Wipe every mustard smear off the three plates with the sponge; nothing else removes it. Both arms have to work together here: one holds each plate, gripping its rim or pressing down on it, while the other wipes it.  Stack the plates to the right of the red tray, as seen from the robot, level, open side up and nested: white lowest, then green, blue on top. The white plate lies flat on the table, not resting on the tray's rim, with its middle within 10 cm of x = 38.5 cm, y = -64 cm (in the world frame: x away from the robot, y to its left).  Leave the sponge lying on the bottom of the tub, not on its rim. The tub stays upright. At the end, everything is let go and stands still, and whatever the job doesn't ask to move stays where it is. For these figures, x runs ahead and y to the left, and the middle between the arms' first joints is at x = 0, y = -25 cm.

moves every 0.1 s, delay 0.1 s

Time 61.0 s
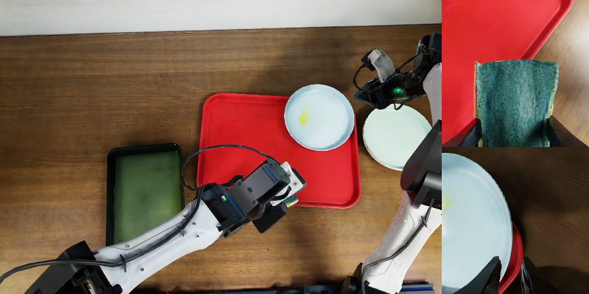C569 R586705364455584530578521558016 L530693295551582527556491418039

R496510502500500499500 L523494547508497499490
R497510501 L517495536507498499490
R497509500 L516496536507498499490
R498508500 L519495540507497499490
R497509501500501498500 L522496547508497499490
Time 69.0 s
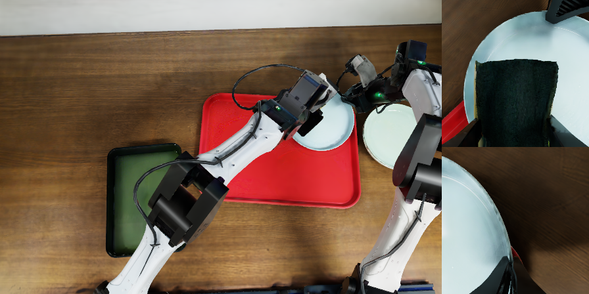C569 R580715368455584531579521558003 L552699354544572553568512428039

L472477477501501497490
L467474475
L477470481502501496490
L482470482503502496490
L485476482502502496490
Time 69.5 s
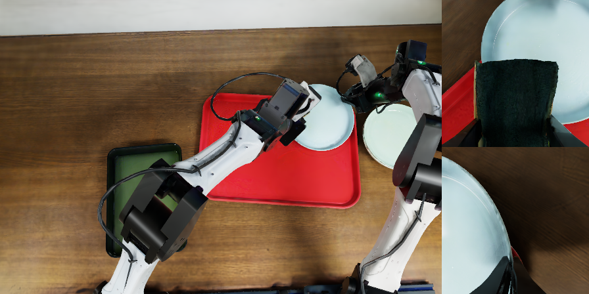C569 R580715368455584531579521558003 L542696347543573554569512429039

L484481481501502497490
L486481485501502496490
L488481486501502496490
L491481487501502496490
L492482488501502496490
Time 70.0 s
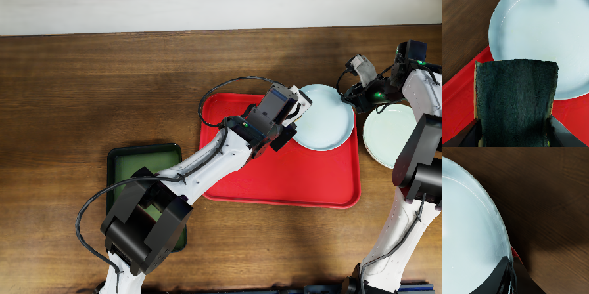C569 R580715368455584531579521558003 L536694343542573554569512429039

L493482488501502496490
L492483488501502496490
L493483488502502496490
L495484490502502496490
L498485491501502496490
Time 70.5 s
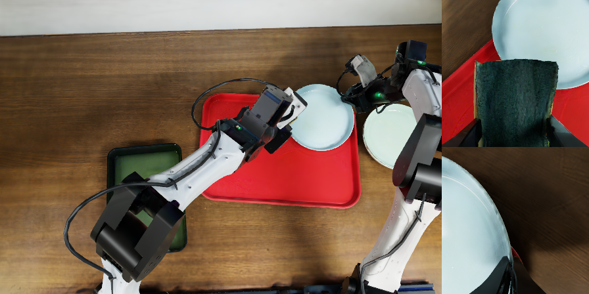C569 R580715368455584531579521558003 L533692341543573554569512429039

L499487492501502496490
L499487493501502496490
L499487493501502496490
L499487493501502497490
L500488494501502497490
L500492496
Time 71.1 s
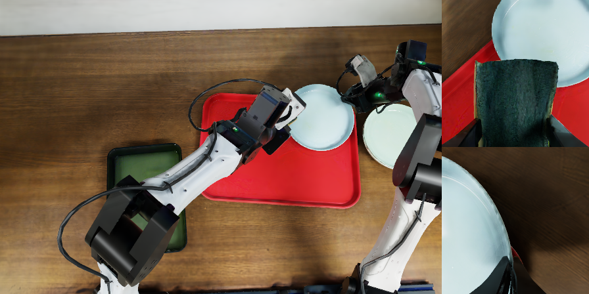C569 R580715368455584531579521558003 L532690340545571554568511428039

L500498497
L499502499
L499502500
hold
hold
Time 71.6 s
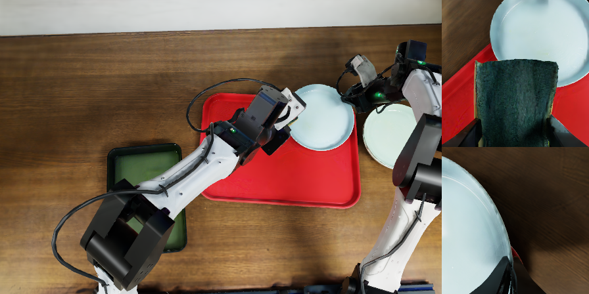C569 R580715368455584531579521558003 L532689339547571553568510427039

hold
R500490505 L486502495499495500490
R501480509 L472503489499491500490
R501475513 L467501488499490499490
R499467512 L465497490499487498490
R497464507500500503497 L462498490499485498490
R497459504500500504497 L458502489498484499490
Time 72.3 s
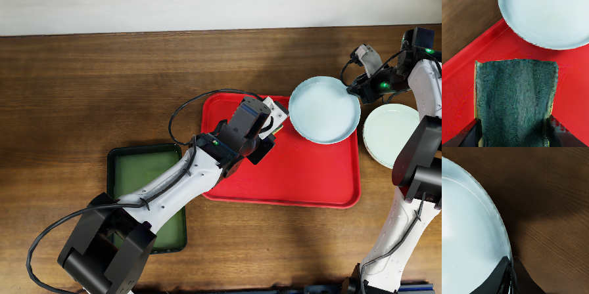C569 R582707370459586531579518558003 L522690334543571555573509432039

R497467506502500504497 L468502493499487499490
R507478499501504504497 L467502493499486499490
R517487490499509505497 L464503491499486499490
R525486483497512505497 L458504488498484500490
R524484484498512505497 L468501493499486500490
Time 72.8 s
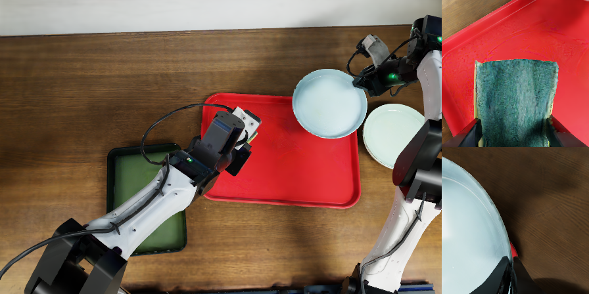C569 R584700369459586530580518557003 L507691329535572559582507443039

R527478484500513505497 L468502492499486499490
R527477482500514505497 L463505489498486500490
R531479480500516505497 L456507487497484500490
R526481485501514505497 L466504491498487500490
R526482484501514505497 L466505490497487500490
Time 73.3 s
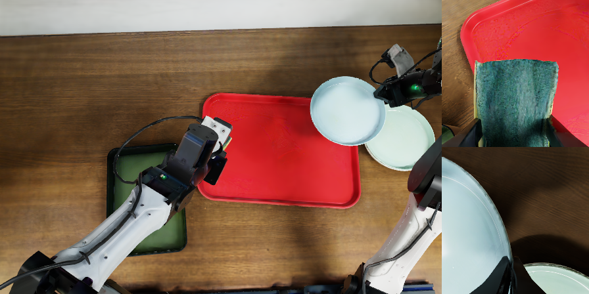C569 R597700362463587532587521544003 L493690324527572564589506455039

R527483483501514505497 L463507487497486500490
R532483480500516505497 L457508485497484500490
R526482486501514505497 L467506489497487500490
R526482485501514504497 L466506489497487500490
R526483484501514505497 L463508487497486500490
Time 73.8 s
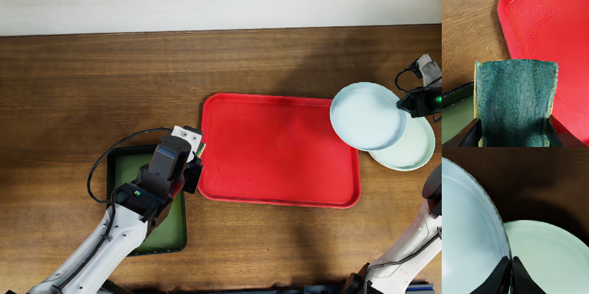C569 R609700354467588535593524529003 L480691320519573566595504468039

R531483481501516505497 L457509484496485500490
R526483484502514504497 L468507488497488500490
R526483483501514504497 L469509488497488500490
R527483483501515504497 L466512486496487500490
R532483481501516504497 L459514483495485500490
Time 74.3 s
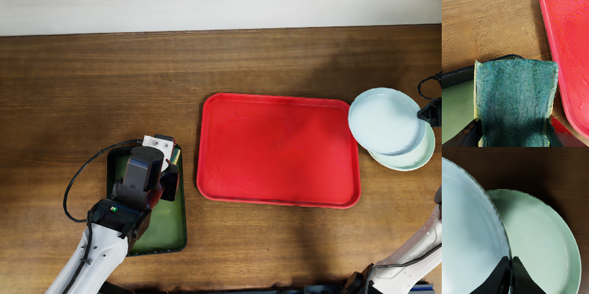C569 R621700348471588537596525515003 L465692315510574567598503483039

R525483484501514504497 L471510488496489500490
R521490486501512504497 L484516493497494500490
R517496489502511504497 L493522496497497500490
R514500490502510504497 L495526495496498500490
R515502489501510505497 L496524496496499500490
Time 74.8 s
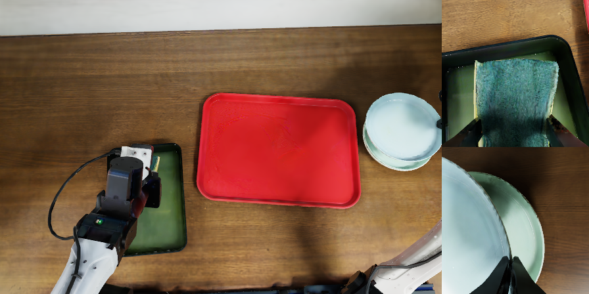C569 R632702342476589540597525502003 L456696312502574567600503494039

R509498493501508504497 L498519497496499500490
R504500497502506504497 L499513497496499500490
R499504499502505505497 L499510498496500500490
R497506498501504505497 L499508498496500500490
R498505499501504505497 L500508498496500500490
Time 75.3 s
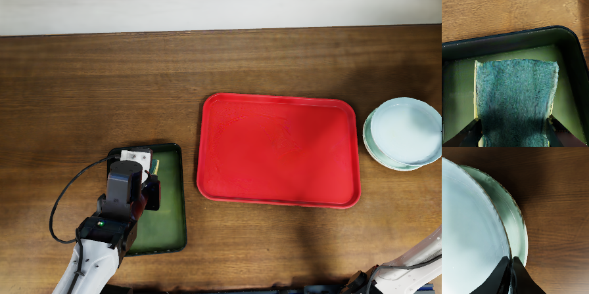C569 R635705339478589541597525498003 L455699311502574567600502495039

R499505499501504505497 L500508498496500501490
R498506499501504505497 L500506499
R498508498501504506497 L500503499
R498507498501504506497
R498504499501504506497
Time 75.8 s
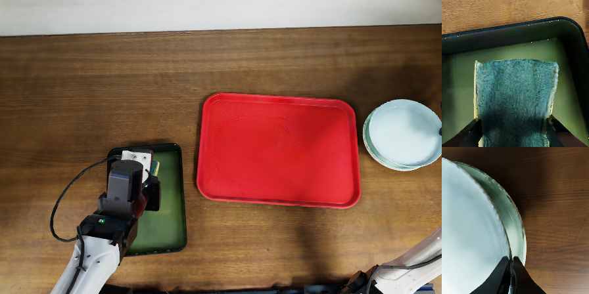C569 R635707339479589541597524498003 L455701311502576564600502495039

R498503499501504506497
R498502498501504506497
R498502498500504506497 L500499502
R498502498500504506497 L500498502
R498501500501504506497 L500498502
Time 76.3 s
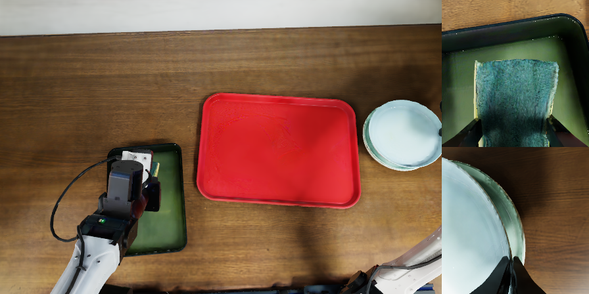C569 R635707339479589541597524497003 L455702310502577564600502495039

R497501500501502505497 L500497502
R496501501501501504497 L500497502
R496500501 L500497502
R497500500 L500497502
L500497502
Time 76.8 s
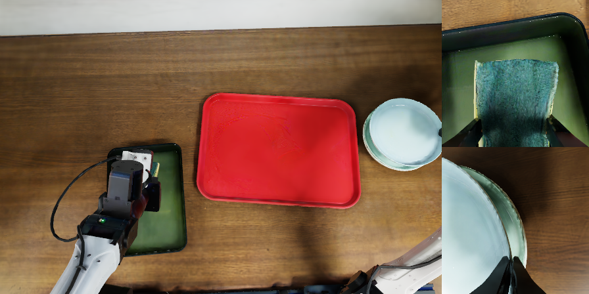C569 R635708339477587543596528494003 L455702310502577564600502495039

L500498502
L500498501
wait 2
R500503500499500500497 L500513501
R499507500498500501497 L500527501
R499510500 L499542495
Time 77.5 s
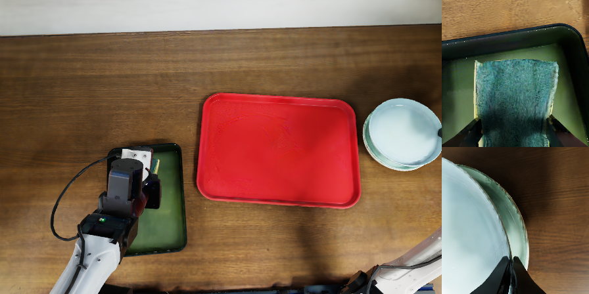C569 R635708339476587543595529494003 L455701313502574567600502495039

R499512500498500502497 L498554484493500501490
R498510500497500502497 L498547484494500501490
R498509500497500502497 L498540485494500501490
R500505502 L498530485494500501490
R502501504 L498523485495500501490
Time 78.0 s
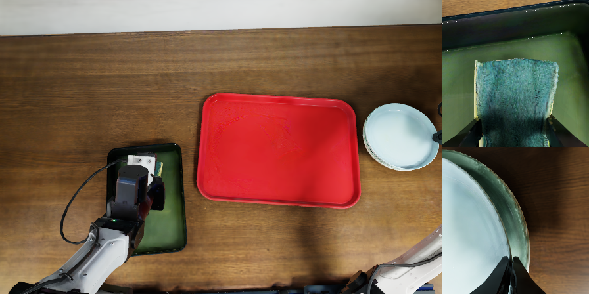C569 R634713338473588539594533493003 L455713314502574567600501496039

R502498504501500498521 L498516487496500500530
R502497505501500498521 L499514487496500500530
R501497504501499499515 L499514487496501501518
R502497503 L499514487496501501500
R502497504 L499514487496501501500
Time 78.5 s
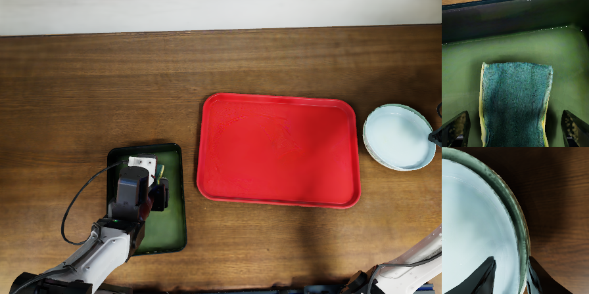C569 R633714338472588539594534492023 L455715314502574567600502496067

R503497504 L499511489496500500500
R511510503501500498532 L500492493
R518524502500500498532 L500475495
R516526500500499499516 L501471499
R514520498 L502460502506500499500
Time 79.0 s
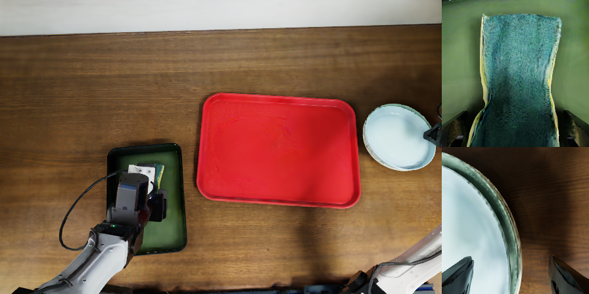C569 R635718339471588539594534492055 L454717307501580560600503495068

R513508499501499497500 L502457495506500499500
R510508500501499497500 L502453491507500499500
R511498503 L501449488508499498500
R513488506 L500447481507499498500
R514475506 L501459490507499498500
